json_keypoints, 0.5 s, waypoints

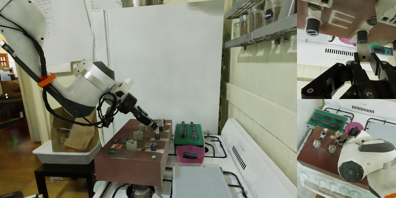R 550 76 180, 70 -19 -69, 25 97 -1, 23. Camera 278 -530 420, 38 90 -20, 92 -39 -4
{"arm": {"points": [465.9, 98.6, 262.5, 544.9, 55.4, 180.3, 555.7, 97.2, 180.0]}}

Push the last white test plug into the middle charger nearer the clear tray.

{"arm": {"points": [466.1, 99.0, 255.6, 547.9, 67.4, 173.2, 552.9, 86.8, 173.1]}}
